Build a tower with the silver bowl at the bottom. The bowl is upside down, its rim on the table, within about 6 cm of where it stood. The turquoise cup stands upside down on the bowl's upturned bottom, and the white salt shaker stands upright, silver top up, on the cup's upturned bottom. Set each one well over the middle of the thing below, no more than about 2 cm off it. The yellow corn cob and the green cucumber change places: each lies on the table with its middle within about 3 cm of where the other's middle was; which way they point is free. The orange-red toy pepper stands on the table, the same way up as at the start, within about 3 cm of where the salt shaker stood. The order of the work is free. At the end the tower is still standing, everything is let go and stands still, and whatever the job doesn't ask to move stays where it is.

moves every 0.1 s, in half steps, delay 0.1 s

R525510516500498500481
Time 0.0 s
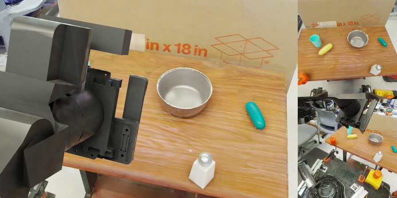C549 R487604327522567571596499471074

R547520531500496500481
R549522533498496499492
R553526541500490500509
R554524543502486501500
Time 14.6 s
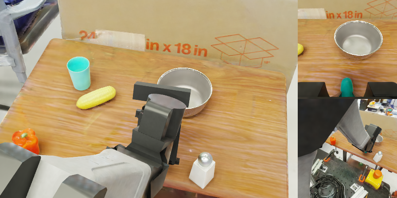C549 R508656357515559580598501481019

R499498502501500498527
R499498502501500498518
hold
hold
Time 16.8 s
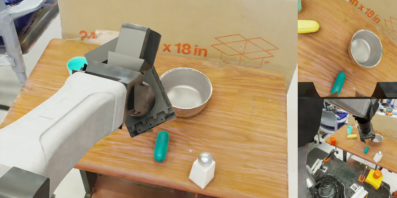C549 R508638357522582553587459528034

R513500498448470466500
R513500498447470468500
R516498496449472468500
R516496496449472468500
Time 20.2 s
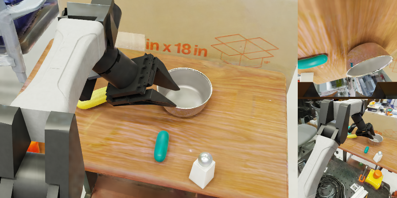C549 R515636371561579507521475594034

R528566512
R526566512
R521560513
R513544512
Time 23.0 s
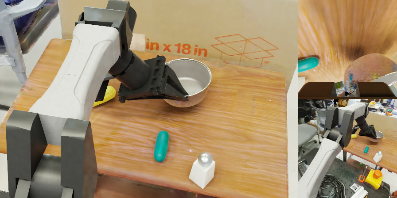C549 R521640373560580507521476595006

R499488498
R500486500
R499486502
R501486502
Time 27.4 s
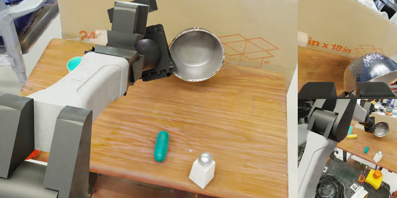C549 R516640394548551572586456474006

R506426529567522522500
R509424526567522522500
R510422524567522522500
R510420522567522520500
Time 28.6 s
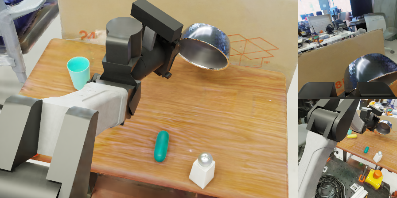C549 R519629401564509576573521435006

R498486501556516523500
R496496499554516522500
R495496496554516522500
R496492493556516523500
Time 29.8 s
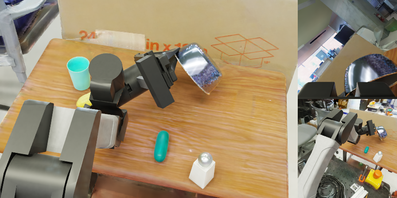C549 R518634400583486553542579455005

R499498496522500502500
R498496499517500499500
R496494499515498498500
R498494501513498498500
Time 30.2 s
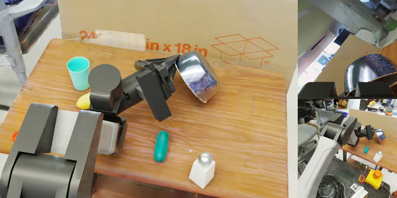C549 R519637400585484551540582459005

R496498501509496498500
R496500501509496498500
R496500501507496498500
R495500503507496498500
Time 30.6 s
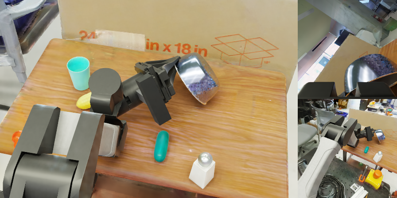C549 R519638399585483550540583461005

R495500503
R495500503
R496500501
R496500501
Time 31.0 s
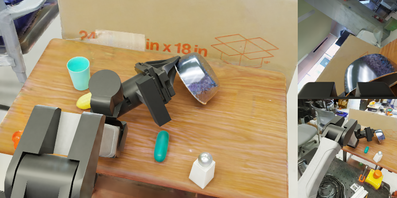C549 R519638399585482550540584462005

R496500501
R496500501
R495500503
R496502501
R498502501
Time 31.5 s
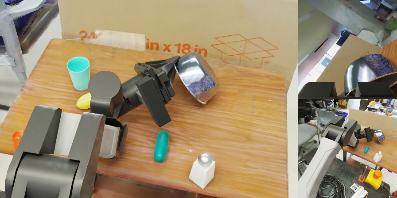C549 R518638400584481551541584464005

hold
hold
R492498493507498506514
R485496487514498515510
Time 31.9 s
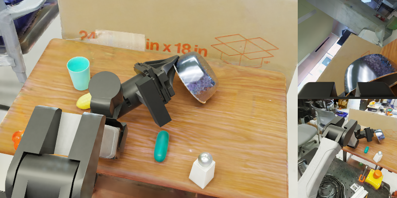C549 R518638400584481551541584465008

R478494483518496518516
R476484482521496521505
R474482482518498522513
R476484482515500525505
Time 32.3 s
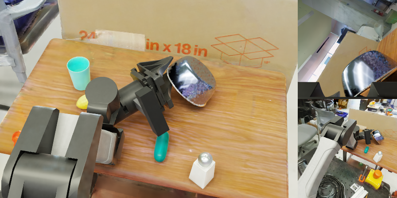C549 R515640398583485553534590472027

R480486484512502529510
R484488485508502529505
R490492485505504533508
R494496484500504535500
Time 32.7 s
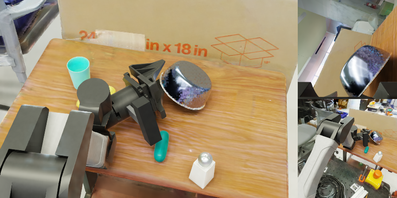C549 R510643396584493554522595477038

R496504484493504538509
R498510485489504538506
R496514484482506539509
R497520482476504539505
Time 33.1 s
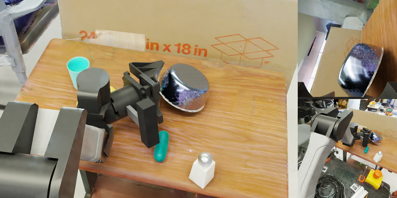C549 R509644394584509554505597476048

R494522484472504540510
R496516486470502539506
R489504488471500533500
R480492484471500529500
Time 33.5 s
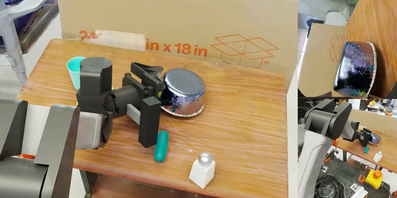C549 R507650394580531552488592463059

R469484478472498523500
R466480475474498517500
R468476480480498511500
R458460479480494504500
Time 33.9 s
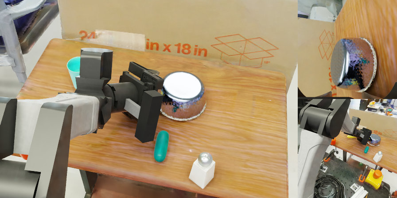C549 R503652391576544548480586453058

R450446479477492499500
R462446480482494497500
R477448487490496497500
R497458489495500496500
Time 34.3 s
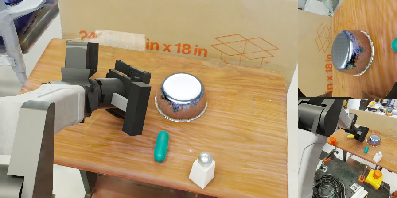C549 R496649390573549548481582446058

R508466488495502496500
R510466488497502497500
R511464491
R508464494
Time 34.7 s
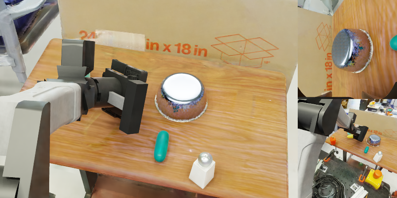C549 R495649389573550547481580444058

R507468498
R504482499
R504496499
R501508496
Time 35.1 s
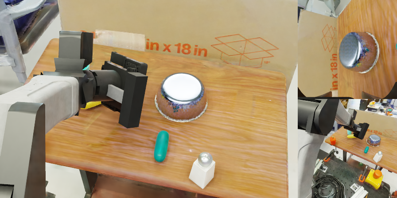C549 R496644389574548548482582445058

R501508498
R501508498
R500508500
R500506500
R500506500
R500506500
R500506500
R500506500
R495502503495492494516
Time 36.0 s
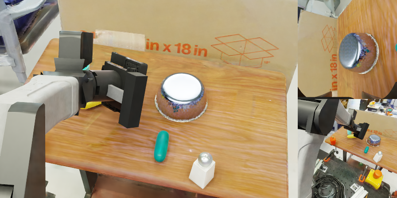C549 R496644389574548547482581445058

R491500503491482489516
R484498506486470483508
R477496508485460481500
R472490508485454479500
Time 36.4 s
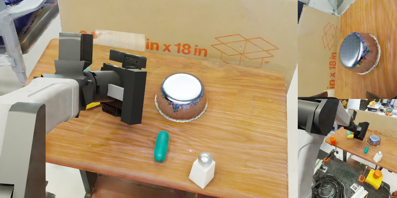C549 R495646388572548550493577436075

R473476515488450478500
R474470517490448476500
R474470517493448475500
R471476512493448475500
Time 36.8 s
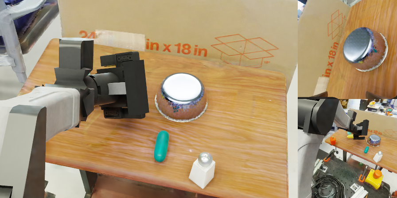C549 R492646389565546561516570430075

R470482510493446475500
R471484508493446475500
R471482506493446473500
R471482506495446474500
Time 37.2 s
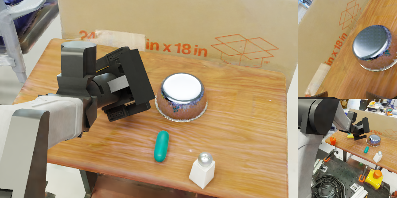C549 R489648389554545571540561432075

R469480505496446472500
R470482504498446472500
R471484500498444472500
R471482498500444473500
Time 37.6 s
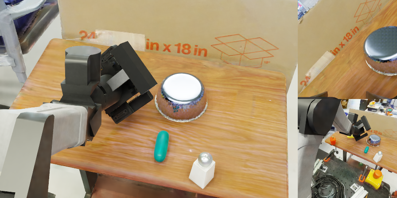C549 R486649388541543580562551441075

R471482498500444471500
R470478497502446471500
R466478496503444470500
R464474494503444470500
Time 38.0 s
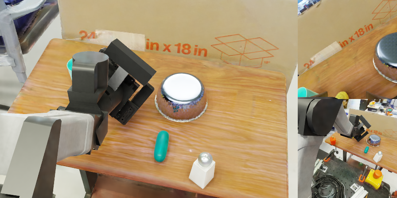C549 R484650387526542587581540456075

R467472492505444470500
R465470492505444470500
R462470493506444473500
R458470494506444473500
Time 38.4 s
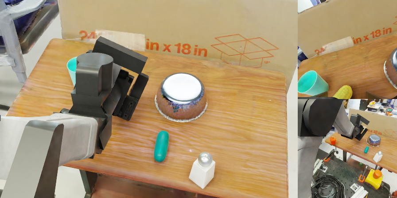C549 R481648386509541591593528478075

R457470491506444473500
R455474491506444473500
R455476491506444473500
R452484492506444473500
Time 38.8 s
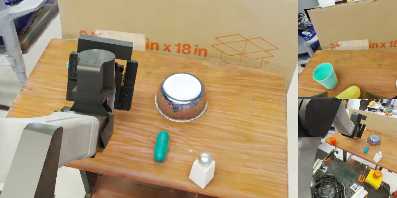C549 R475645386492539592599515503075

R454488495506446475500
R463484499506460481500
R469486507506470487500
R476492510505478491500
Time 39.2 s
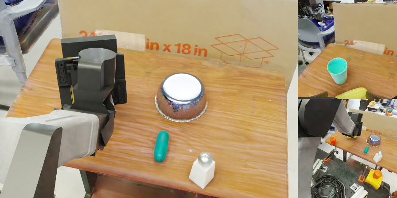C549 R471644386478539590597505522075

R480500513502482494500
R480508513501484496500
R478520512499484498500
R474530509497486497500
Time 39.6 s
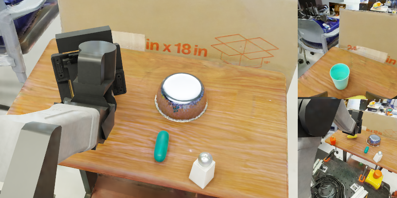C549 R470642389475536590596500527075

R475530505494488498500
R477524501496490501500
R481516501496490501500
R483514501498492501500
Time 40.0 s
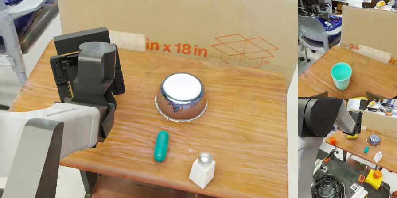C549 R469644389473537589596499530075

R485514502498492501500
R485516500498494501500
R485514500498494501500
R488510498
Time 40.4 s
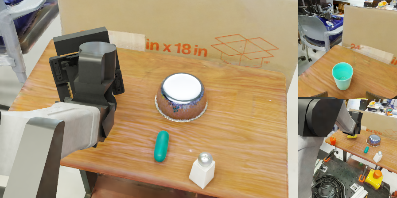C549 R468645389471538588595500532075

R492504500
hold
hold
hold
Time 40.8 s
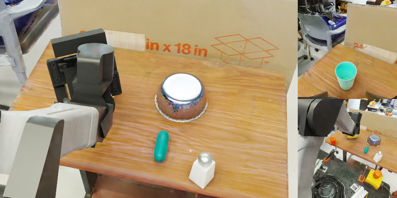C549 R467645389469538587594500533075

hold
R494508521
R485518544
R479524556
R478528552
R485524537
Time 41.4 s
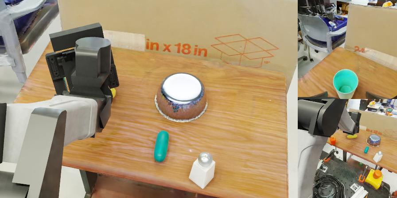C549 R464648397467537587594499535075

R493518529498506501500
R501510519498506501500
R502508513498506501500
R502506507498506501500
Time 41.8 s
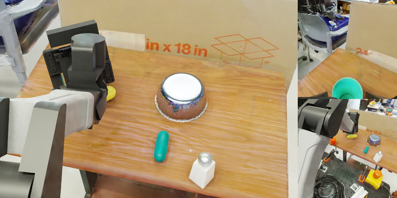C549 R462650401468537587594499535075

R501506502498506501500
R502506501497504503495
R502506501497504503495
R504506501498504501491
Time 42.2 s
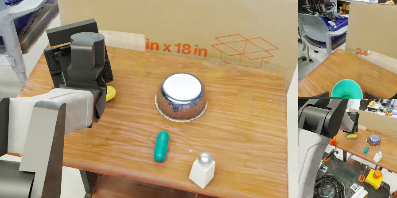C549 R462650402468537587594499535067

R504506499498504501491
R504504499498504501491
R502502499498504501491
R502502501498502499491
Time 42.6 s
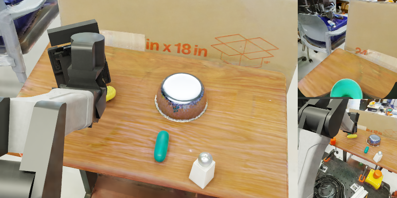C549 R462651402469538587594500534048

R500502500500500500491
R500500500500500500495
R500500500500500500495
R501486498500500500491
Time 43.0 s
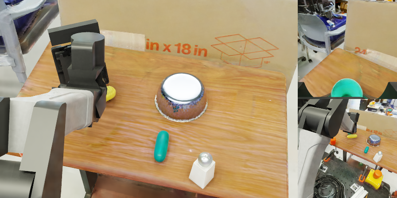C549 R462651402469538587594500533047

R501472496500500500495
R502444492500500500495
R501418490500500500495
R501420490502500501505
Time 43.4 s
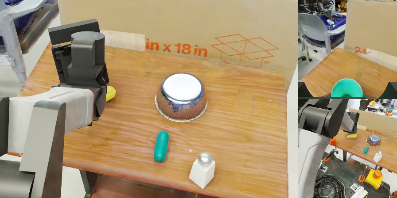C549 R462650401469541586594502533046

R502422499506500500500
R503434503509500498500
R504450501509500498500
R502456499507500498500
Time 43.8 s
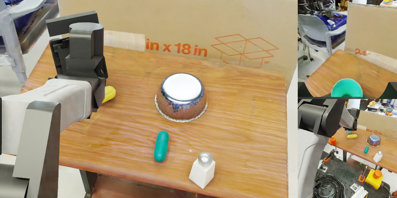C549 R462646401469541586594502533046

R502454501509500498500
R504456501509500498500
R502466501506500500500
R502486501
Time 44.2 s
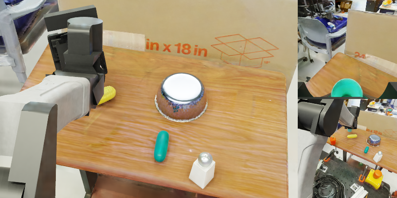C549 R462640401470539587594500533046

R502504499
R502512499
R502512499
R500512500
R498512499
R498512499
R500510500
R500510500
R500510500
R498510499
R504506487490496491500
R508502473482492482500
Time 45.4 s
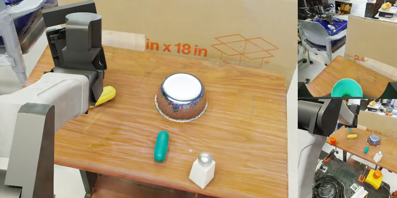C549 R462639401470539587594500533046

R516494455473486473500
R522474446470484466500
R525462437468482461500
R529454429469480457500
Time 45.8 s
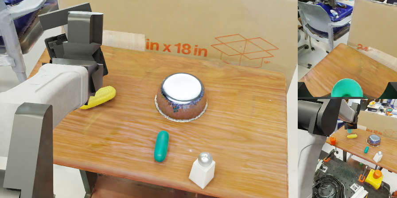C549 R464643394469556577591495541046

R534458422467480457500
R537468419465480456500
R538484413461480457500
R539490411459480456500
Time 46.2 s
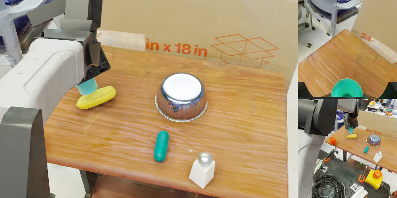C549 R468639385474573564585486551046

R541496412459478456500
R542500414458478458500
R544508415456478458500
R544514417454476459500
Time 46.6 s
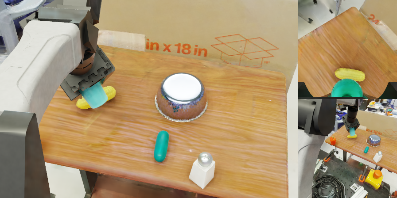C549 R474638375484587547576481561046

R543524419452476459500
R540526420451476460500
R537524423451476462500
R536520429455476464500
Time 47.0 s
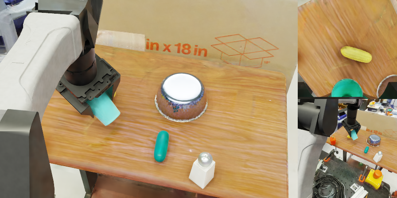C549 R480641365496597526567484573046

R535526439460476467500
R532530449465478471500
R525526466473484477500
R515532477482488484500
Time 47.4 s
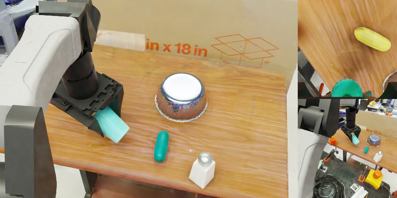C549 R484645358506599509558489581046

R508532488491492489500
R502530492494494492500
R501526502499496496500
R501520511504496495500
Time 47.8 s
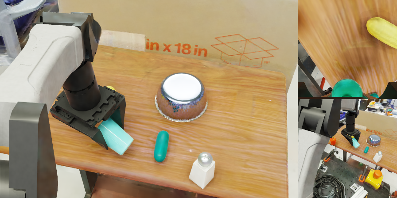C549 R485649355509600504557492582046

R501518511504496495500
R500520506501496496500
R500520508501496496500
R500522508501496496500
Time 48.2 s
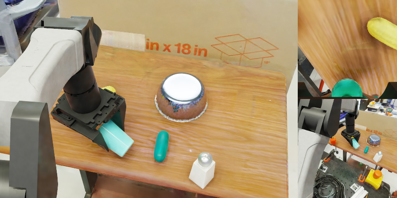C549 R485651355509599505556491582046

R500520506
R501518504
R501512504501496496520
R501510504501496496520
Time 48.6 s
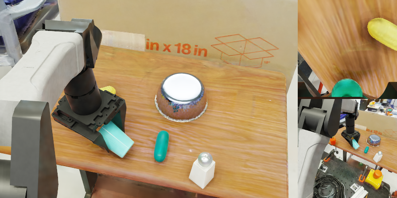C549 R485653355509599505556491582052

R501508504501496496513
R501506504
R499504504
R499502502
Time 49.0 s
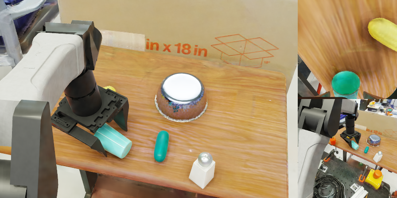C549 R485654356510599505555490583065

R499500502
hold
hold
hold
